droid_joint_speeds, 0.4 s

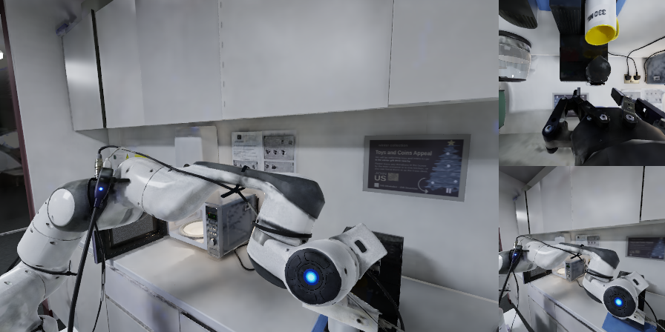R joints -51 35 -23 -76 87 106 -103, 496 -647 268, 93 6 -36, -7 100 0, 74. Camera -96 -779 574, 80 59 -13, 59 -80 -2

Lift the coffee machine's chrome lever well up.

[-0.01, 0.01, 0.01, 0.01, -0.03, 0.00, 0.01, 0.16]
